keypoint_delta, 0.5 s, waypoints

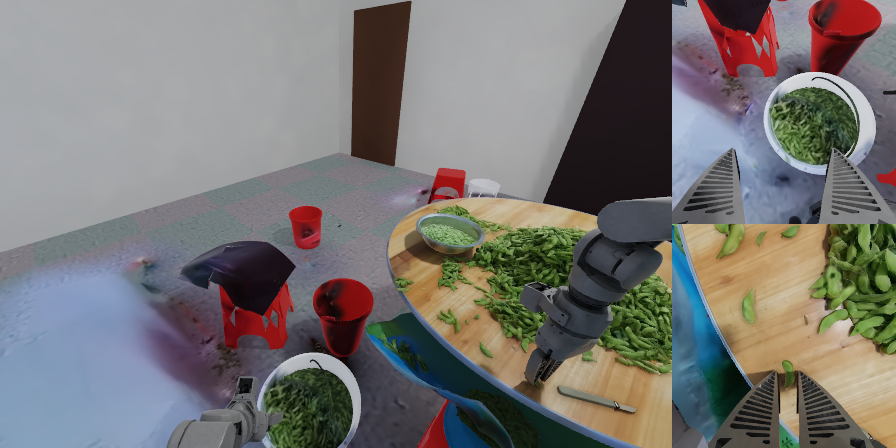R 447 604 356, 0 100 0, 96 0 29, 23. L -226 847 389, -4 87 50, 100 4 0, 118. Base. Camera 624, 0 50 87, 100 1 0

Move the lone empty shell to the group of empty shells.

R500504498505501503496501501 L500500500500500501500500501 B500500500
